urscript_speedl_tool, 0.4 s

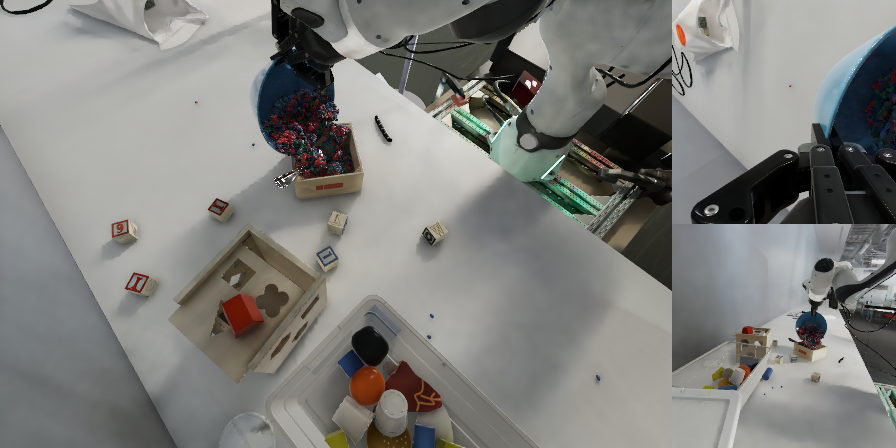R -83 316 447, -59 64 49, 47 77 -43, 4. Camera 542, 1 89 45, 100 -1 0

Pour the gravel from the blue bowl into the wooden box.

speedl(in_tool([0.000, 0.002, -0.025, 0.21, 0.00, 0.01]), a=5)
rq_move(255)
